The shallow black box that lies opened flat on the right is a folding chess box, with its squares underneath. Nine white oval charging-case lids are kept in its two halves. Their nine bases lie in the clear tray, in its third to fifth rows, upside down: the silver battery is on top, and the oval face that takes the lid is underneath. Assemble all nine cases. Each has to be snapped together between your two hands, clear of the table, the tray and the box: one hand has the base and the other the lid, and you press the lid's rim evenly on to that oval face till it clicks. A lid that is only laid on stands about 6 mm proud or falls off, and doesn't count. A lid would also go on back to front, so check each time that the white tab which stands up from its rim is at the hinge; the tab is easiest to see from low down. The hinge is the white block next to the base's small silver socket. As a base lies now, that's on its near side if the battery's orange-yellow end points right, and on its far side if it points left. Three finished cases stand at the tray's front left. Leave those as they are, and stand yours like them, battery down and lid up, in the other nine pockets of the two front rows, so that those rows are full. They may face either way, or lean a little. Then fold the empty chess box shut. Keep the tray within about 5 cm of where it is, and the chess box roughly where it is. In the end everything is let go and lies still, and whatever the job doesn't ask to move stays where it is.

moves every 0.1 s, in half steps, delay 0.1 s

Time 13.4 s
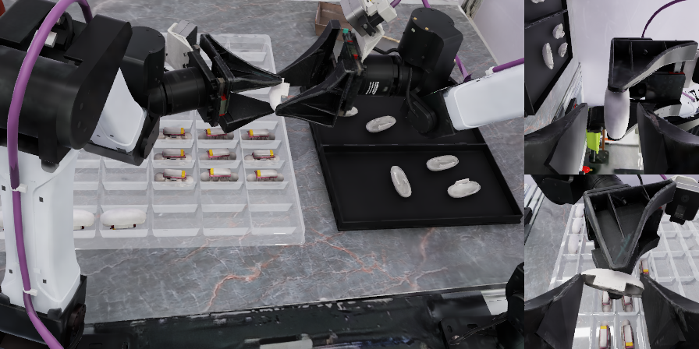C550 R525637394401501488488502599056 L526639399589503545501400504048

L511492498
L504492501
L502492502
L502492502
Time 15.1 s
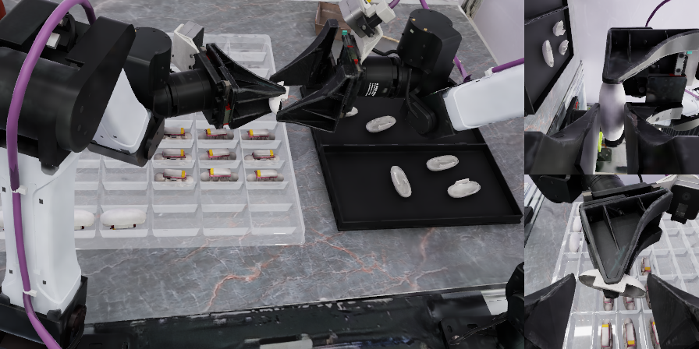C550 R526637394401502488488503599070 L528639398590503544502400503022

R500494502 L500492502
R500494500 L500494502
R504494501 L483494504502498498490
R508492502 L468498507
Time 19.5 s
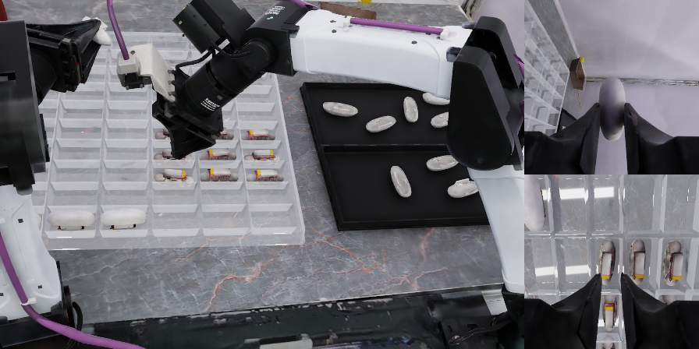C550 R493664387441581494487497599021 L461637417518503598498400503023

hold
R500496502
R502496502
R502496500
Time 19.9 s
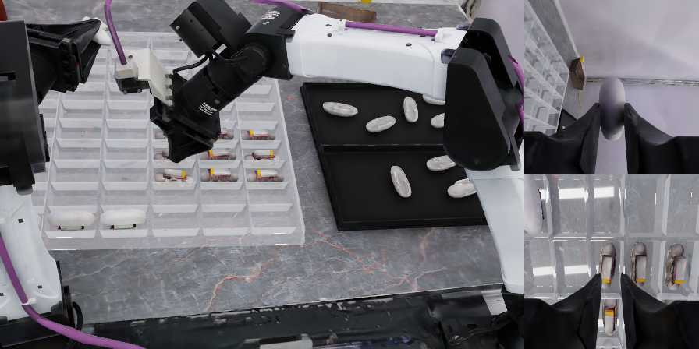C550 R492665387441581495487497599021 L461637417518503598498400503023

R502496500
R502496500
R502496500
R502496500
R502496500
R502496500
R502496500
R502496500
R502496500
R502496500
R502496500
hold
R502496500
R498508500494506501500
R492518498488512499500
R495528497488512497500
R495536497490508498500
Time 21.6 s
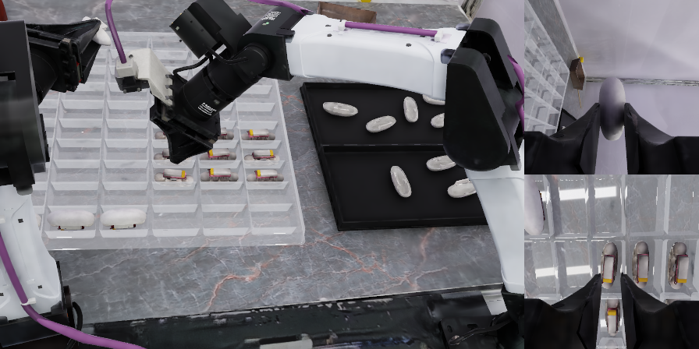C550 R492665387442581494490500599021 L461637417518503598498400503023

R494542499493504496500
R496548501493502494500
R496548499495500495500
R496542499495500495500
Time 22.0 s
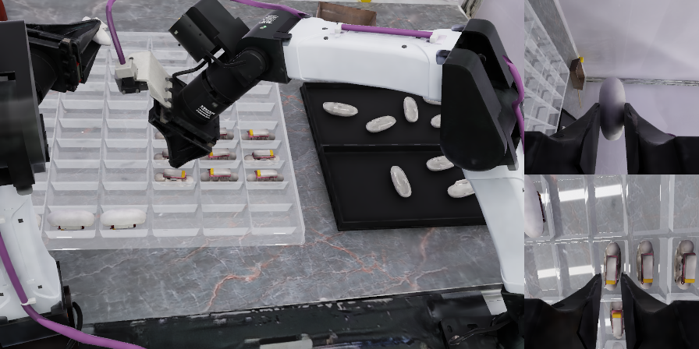C550 R492668386443582494493503600021 L461637417518503598498400503023

R496536501
R496536501
R496534501
R496538499497500495500
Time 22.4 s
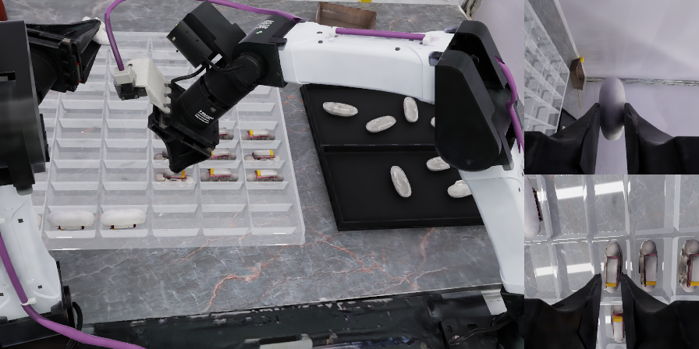C550 R493670386444582493493504600021 L461637417518503598498400503023

R496542501495500495500
R498544502495500495500
R496536501
R493522503
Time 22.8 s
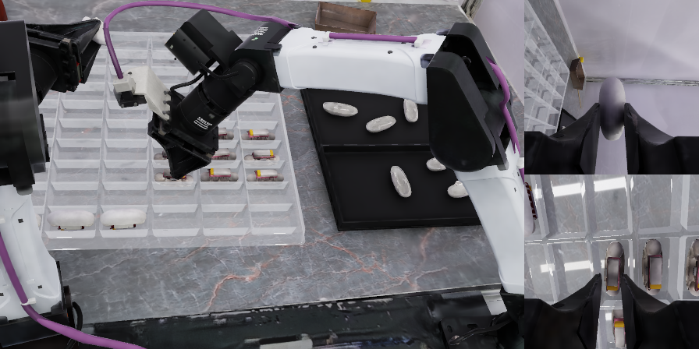C550 R493673386445583492493505600021 L461637417518503598498400503023

R493516503
R493514503
R493514503
R491514502
R493514503
R491508502
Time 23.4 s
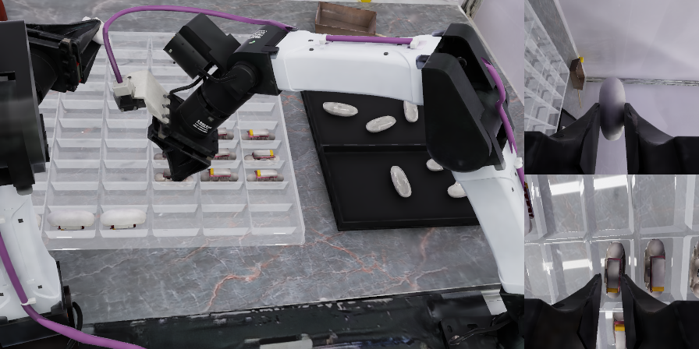C550 R493676386447584492494506600020 L461637417518503598498400503023

R491498502
R492492500
R492490500
R494490501
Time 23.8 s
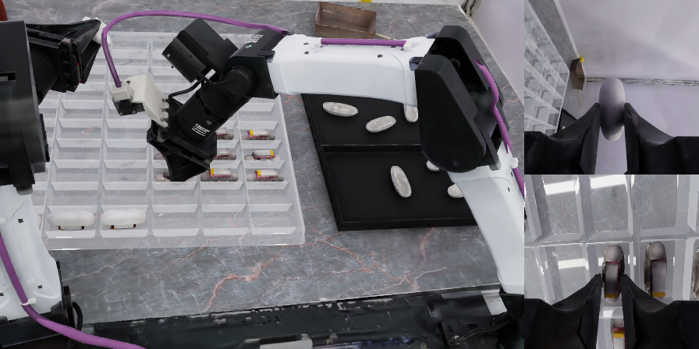C550 R493677386447584491494506600020 L461637417518503598498400503023

R496494499
hold
hold
hold
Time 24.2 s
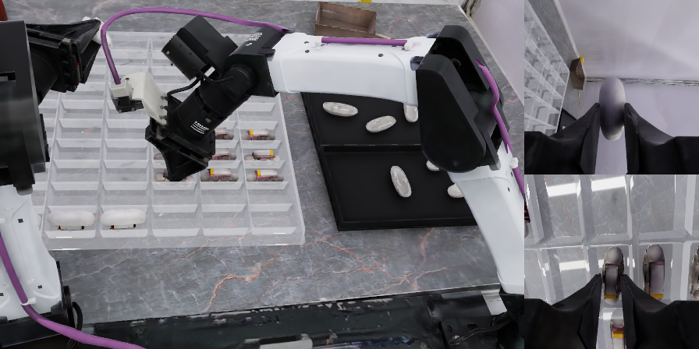C550 R492676386446584491493506600020 L461637417518503598498400503023

R500498500500500500480
R500498500500500500480
R500498500500500500488
R502500500500500500489
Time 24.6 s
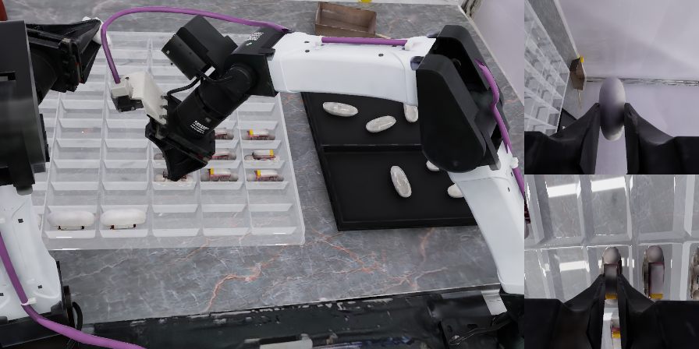C550 R492676386446584491493506600013 L461637417518503598498400503023

R502500500500500500489
R498490502
R495480503
R495462503
R500452500
R507444495
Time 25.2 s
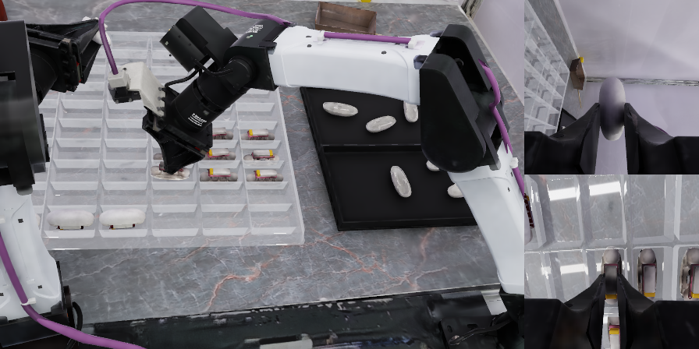C550 R491673387444583492493505600013 L461637417518503598498400503023

R509434496
R511434494492504498490 L502500500
R514442491485508501490
R521440488474518509490 L504500501
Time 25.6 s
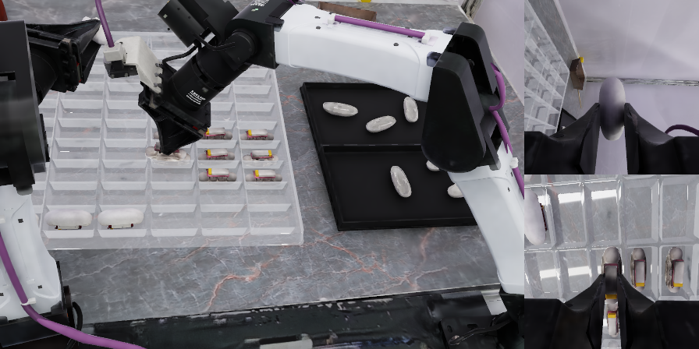C550 R489663388442581493493504600013 L461637417518503598498400503023

R523420491468526516490 L506500499502502500490
R533412499464532525490 L511500498
R540412503465536531490 L513500499502504500490
R544424505463536537490 L515500497
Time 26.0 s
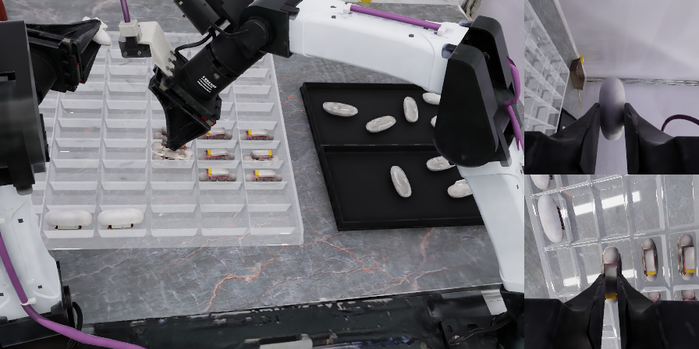C550 R493658387438578487505520598013 L461637417518503598498400503023

R539436508465536539490 L517500496500506500490
R536444512465536539490 L522500493500506500490
R536446512467534540490 L528500492500508500490
R534442512466534542490 L537498490500510500490
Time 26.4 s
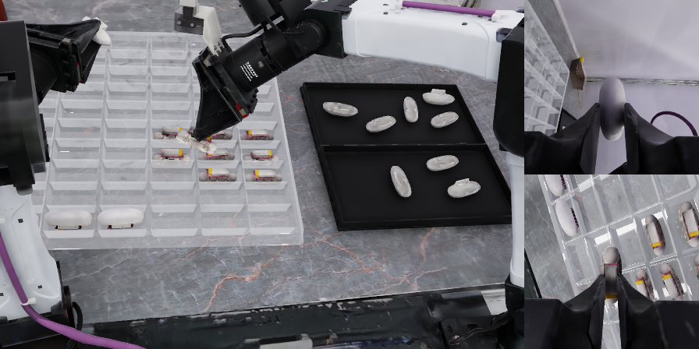C550 R501654388426567488520539590013 L461637417518503598498400503023

R536438512468534544490 L544500487500512500490
R536438514468534544490 L555500483500516500490
R536438514470534543490 L564502479500518500490
R537438516470534543490 L575502477500522500490
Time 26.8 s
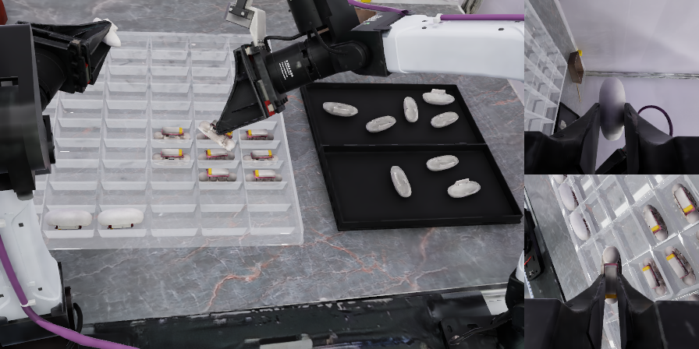C550 R508651390417555491528556578013 L464636416521502598499400503023

R540440515470534543490 L579500474500524500490
R542440515470534543490 L582498473500526500490
R544440516470534543490 L584498471500526500490
R544440516471534541490 L591500469500528500490
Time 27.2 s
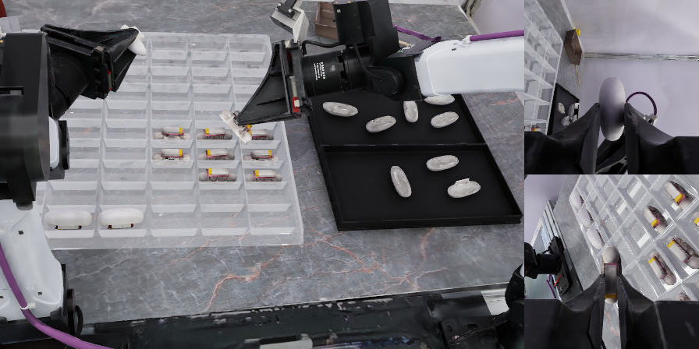C550 R516648393408539501532575559013 L475636413532502595499400502023

R546440516471534541490 L595502467498528500490
R548440516471534541490 L599504466498530500490
R550442517471536541490 L600502464498530502490
R550444515471536539490 L600504464496530501490
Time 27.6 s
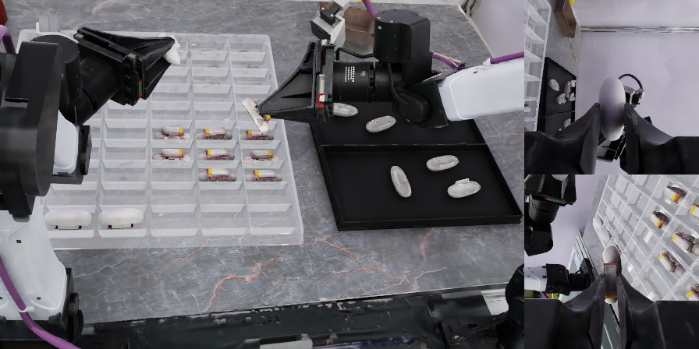C550 R523644395404526512528588538013 L489635410545501589499400501023

R550444517473536539490 L600506464496530501490
R535450516483530531490 L576506471496522501490
R537452518483530529490 L575506475496522499490
R541454519481532529490 L579504476498522500490
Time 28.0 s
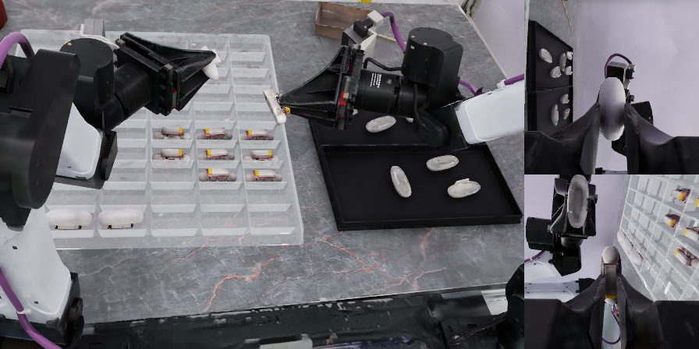C550 R529641396404516521521596521013 L502634405556501583500400502023

R541462517484530525490 L572502479498522500490
R539464517485530523490 L574502481498522500490
R533466515487528522490 L564500489498518500490
R532470513487528522490 L563502491498518500490
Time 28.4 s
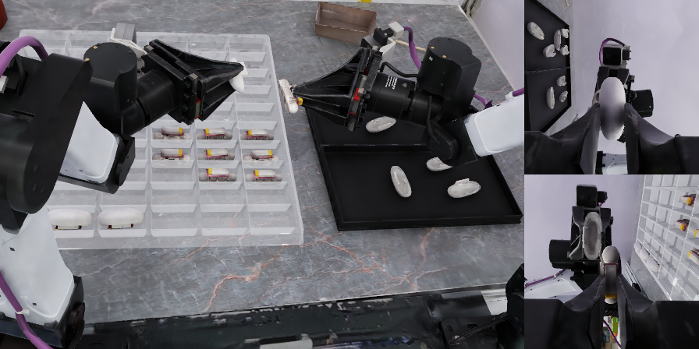C550 R533637398405509531512599508012 L513634401566501576500400501023

R528474512490526518490 L555504491496516501490
R519476508493524515490 L544506495496514501490
R511478504495520513490 L538508496496514501490
R506480501497518512490 L536508495498514502490
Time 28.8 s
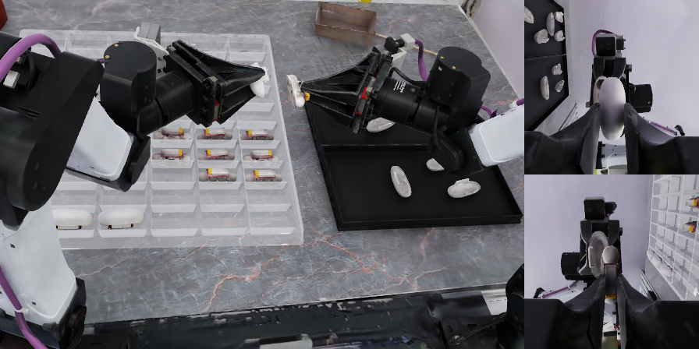C550 R536636399408506538506600499012 L519633399571501571500400501023

R501486496500516508490 L534514495496512501490
R496494491501512506490 L532514495496510501490
R498498491503510505490 L528514496498506502490
R499498494503510505490 L525514497
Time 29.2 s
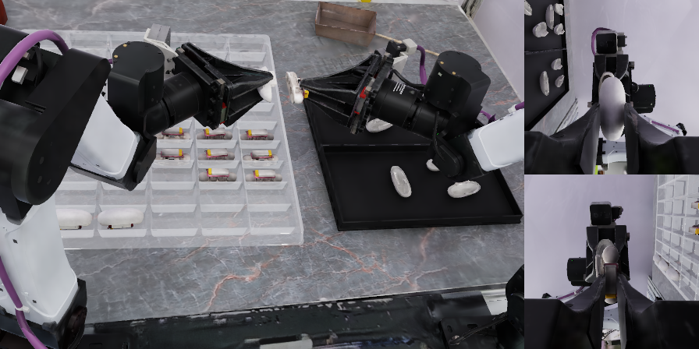C550 R535635398409504542503600496012 L522635398573502568501400502023

R501502496505508503490 L523514499
R499506496503508503490 L518512500
R501510496502508500490 L516510501
R503514497500508500490 L514506501
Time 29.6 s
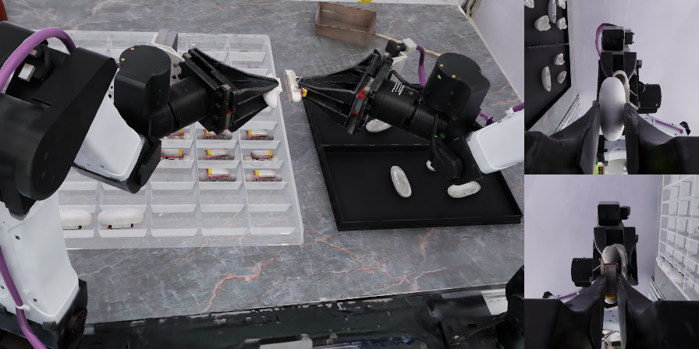C550 R534634398409502542501600498012 L524636397574503567501400503023

R503514497500508500490 L512506501
R505512497500508500490 L512506501
R504512499500506500490 L510506502
R504512499500506498490 L510506500
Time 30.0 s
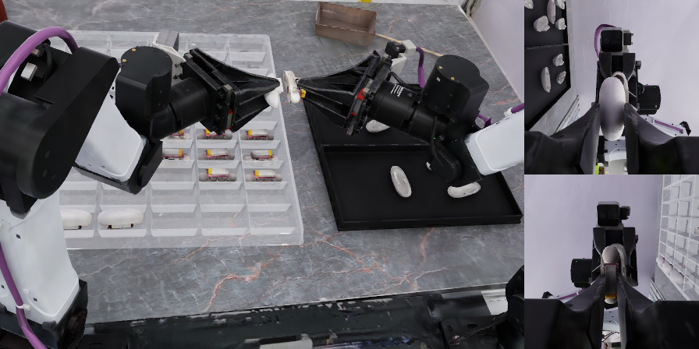C550 R534634398410502543501600498013 L524636397574503567501400503023

R504510499 L510506500
R502506500 L510506500
L506502501
hold
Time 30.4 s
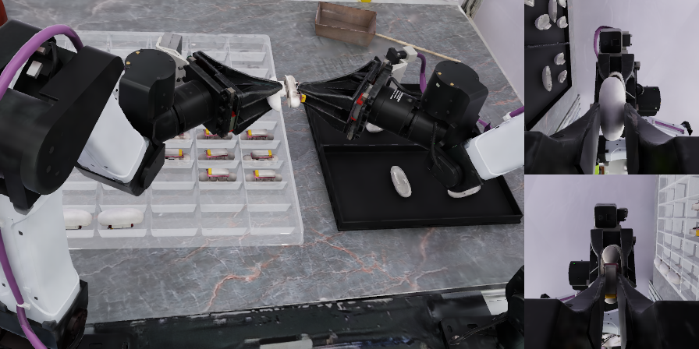C550 R534636397411503545502600497013 L526637397575503566501400503023

L500496502
L500494502
L500496502
hold
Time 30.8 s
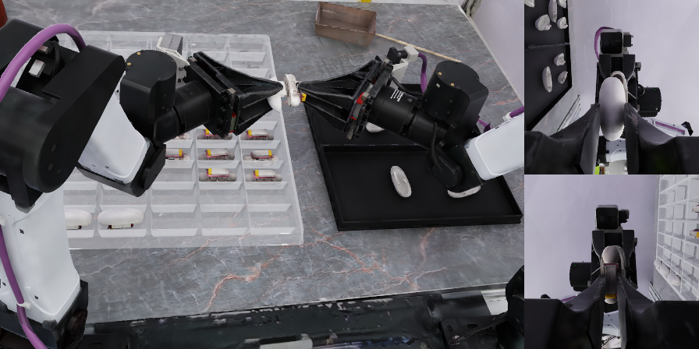C550 R534636398411502546501600497013 L526637397574503567501400503023

hold
hold
hold
hold
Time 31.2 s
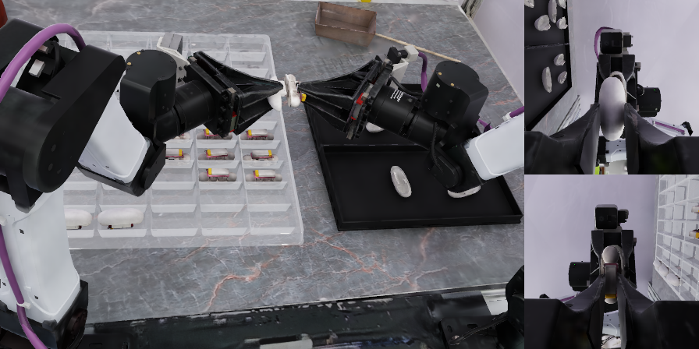C550 R534636398411502546502600498013 L526637397574503567501400503023

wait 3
R497500497 L498498500
R495502497 L498496500
R495502497 L498496500
R497502497
hold
hold
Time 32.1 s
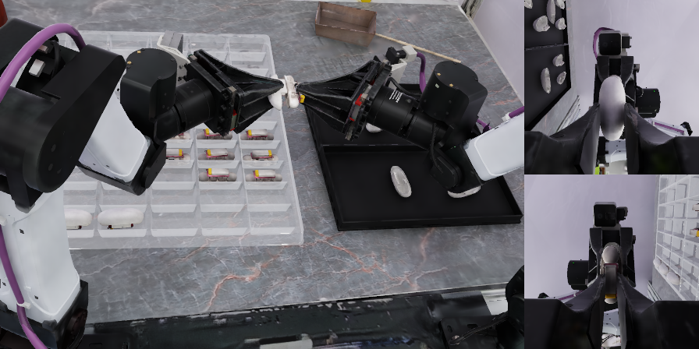C550 R534636397411502545502600498013 L526637398574502567501400502023

hold
hold
L498496500
L498494498
L498496498
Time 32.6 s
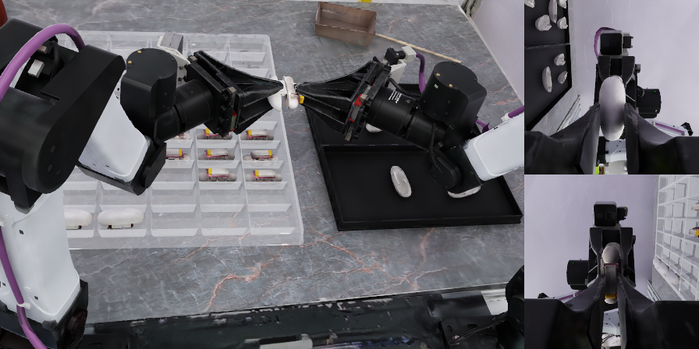C550 R534636397411503545502600498013 L526637397574503567501400503023

L500498498
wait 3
R498502498
R497502497
R495502497 L502502498
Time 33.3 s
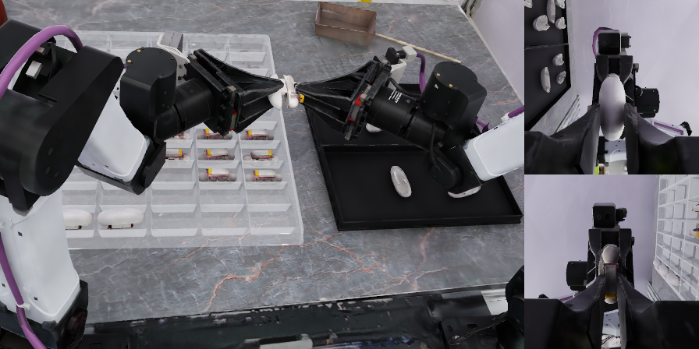C550 R534636397411502545502600498013 L526636397574503567501400503023

R495502497
R495500495 L505502497500502498490
R495498495500498500490 L507500495
R492498490 L512500492500504498490
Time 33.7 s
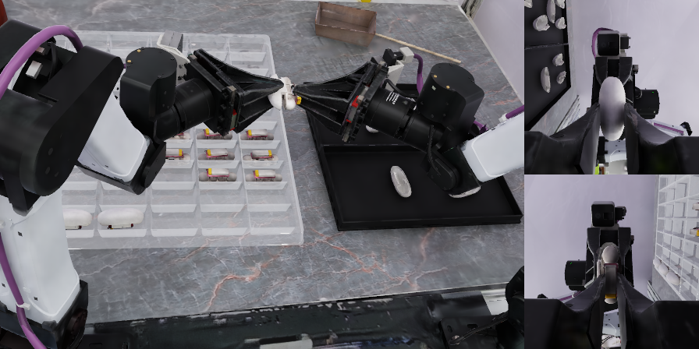C550 R533636396411503545502600498013 L526636397574503567501400503023

R491498486500494500490 L514500491500506498490
R486496479500490502490 L522500484500510498490
R480496469500486502490 L530498476500514498490
R471494455500478502490 L543498464502522498490
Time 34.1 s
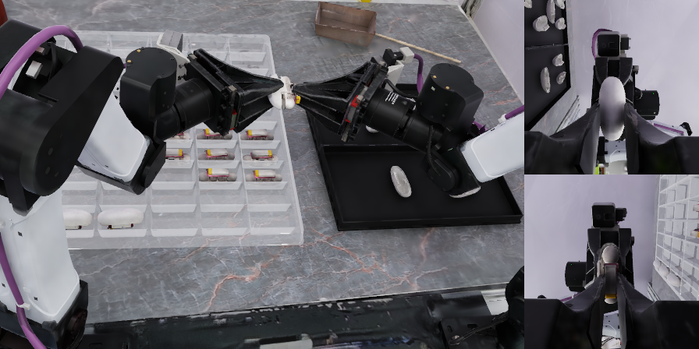C550 R532636396411502546502600499013 L526636397574502567501400502023

R465494443500472502490 L553496452502530498490
R466496441500470500490 L553496452500530498490
R469496446500472500490 L549496455500528498490
R469496446500472500490 L548496457500528498490
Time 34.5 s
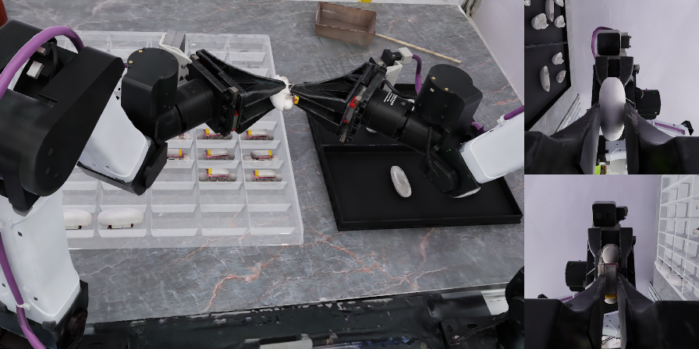C550 R532636396411502545501600499013 L526636397575502566502400502023

R474496458500476500490 L540498466500522498490
R479498465500482500490 L533498472498518498490
R484500472498484500490 L527500477498514498490
R487500477498486500490 L525500481498512498490
R488500479498488500490 L522500482498512498490
R491500484498490500490 L517502485498508498490
R494502489498492500490 L514502491498506498490
R497502493498494500490 L510502494
R497502493 L507502495498504498490
R497502493 L510502494
R497502493 L510502494
R497502493 L510502494
R497502493 L510502494
R497502493 L510502494
R497502493 L508502493
R497502493 L507502495
R497500493 L507500495
R497500495 L507500495
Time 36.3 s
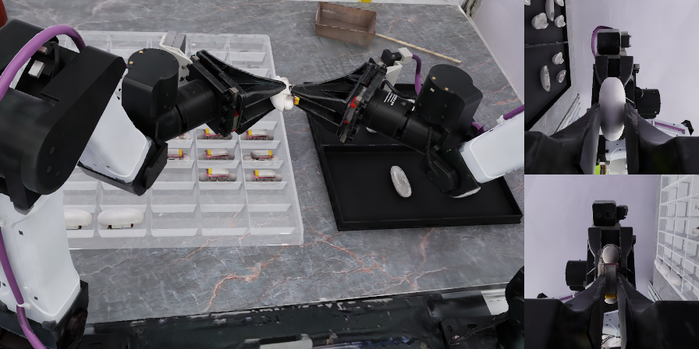C550 R532636396411502545501600499013 L527636397575502566501400502023

R497498495 L505500495
R495500495 L505500495
R495500495 L505500495
R495500495 L503500497
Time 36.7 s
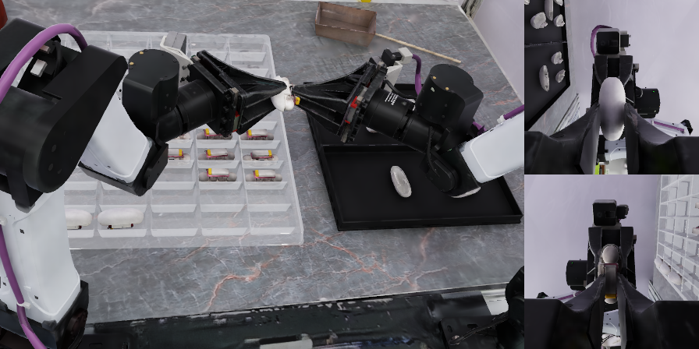C550 R532636396410502545501600498013 L527636397575502566501400502023

R500500500498502500490 L500500500500500500490
R503500505498504498490 L495502503500496500490
R503502507 L495502505
R506502510498506498490 L490502508
R509502514500508498490 L486500509500492500490
R508500512500508500490 L488498510500494500490
R508498512500506500490 L488498510502494500490
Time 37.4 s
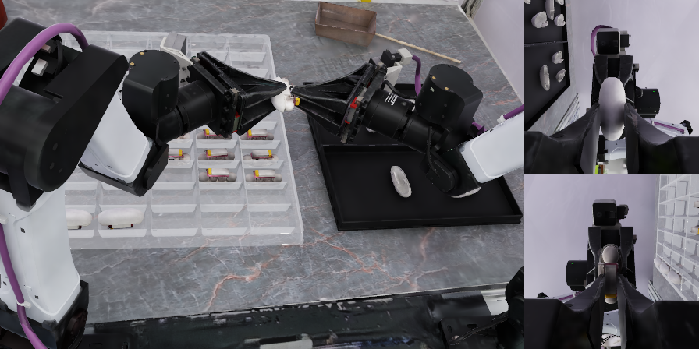C550 R532636396410502544502600498013 L527637397575502566501400503023

R508498510500506500490 L488498508
R506498510 L490498506
R504498509 L490498506502496500490
R505498507500504500490 L491498504
R505498507 L491498504
R505498507 L491498504
R505498507 L491498504
R505498507 L491498504
R505498507 L491498504
R505498507 L493498505
R505498507 L493498505
R505498507 L493498505
R505498507 L493498505
R503498507 L493498503
R503498505 L495498503
R503498505 L496498501
R503498505
R503498505
R501498504
R501498504
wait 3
R502498502502502500525
R502498502502502500525
R500500502500502500523
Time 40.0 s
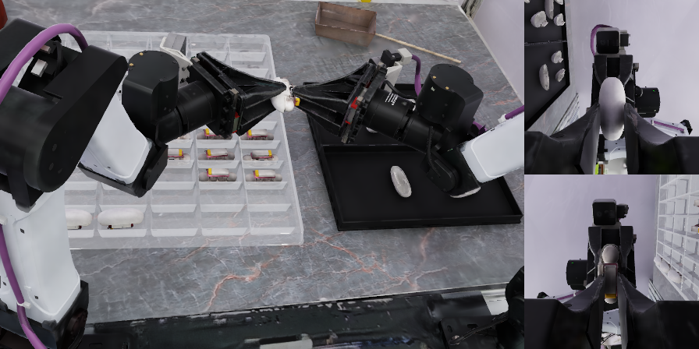C550 R532636396410503544502600497013 L527637397575502566500400502023

L500506502
R500496502 L502512500
R502496502 L502512500
R500496500 L502512500
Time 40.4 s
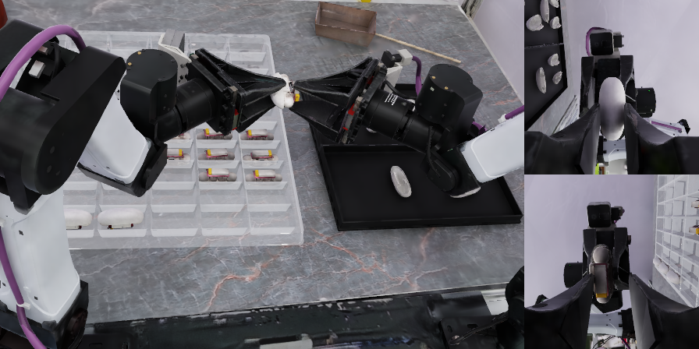C550 R532637396411503545502600497036 L526635397575500566500400500023

R511496506 L489512502493500503490
R522496513 L476514505491498504490
R535504528500496490500 L453520498481490512490
R540512533496492479500 L439522489473484519490
R534522534494486464507 L432524475466480523490
R523526534492482453507 L430534473459476528490
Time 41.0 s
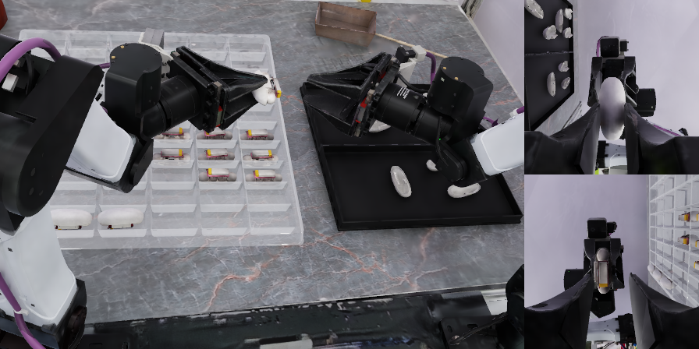C550 R539637402413508548506600495037 L519635397570506572504400505023

R518542529487478446511 L428560472450472530490
R521560525480478440507 L426580472442468532490
R524572520477478438511 L424584471439466534490
R529578517475480437508 L422578471439466534490
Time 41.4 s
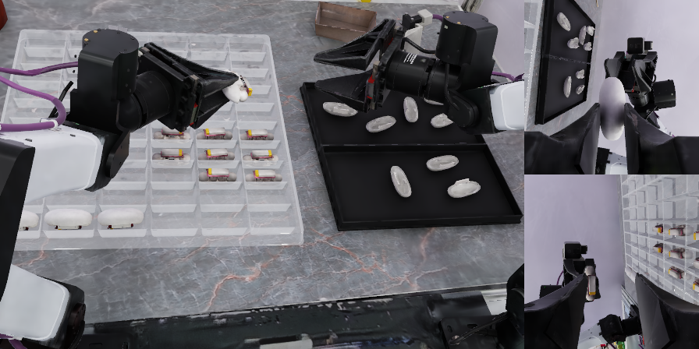C550 R542637411415527545528596495049 L508635394557524579513403520023

R531584517473480437512 L420564472444466533490
R535592516469482436508 L418550474448466532490
R539590519471484434512 L418546470448466532490
R541584519471484434507 L419544468448466532490
